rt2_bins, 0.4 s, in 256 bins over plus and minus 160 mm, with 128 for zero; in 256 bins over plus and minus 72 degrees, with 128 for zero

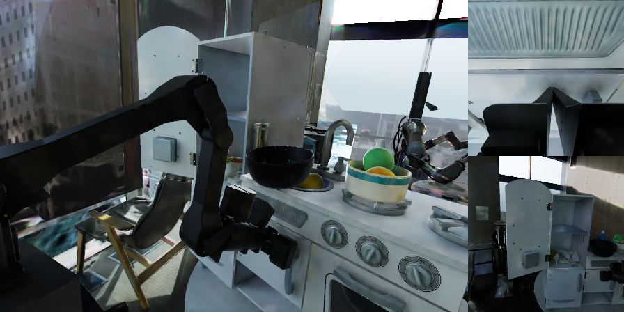R 483 -175 334, 89 -29 -34, -31 -95 -1, 0. Camera -73 -353 674, 85 47 -24, 50 -86 6

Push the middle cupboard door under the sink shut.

0 129 128 128 128 128 128 255
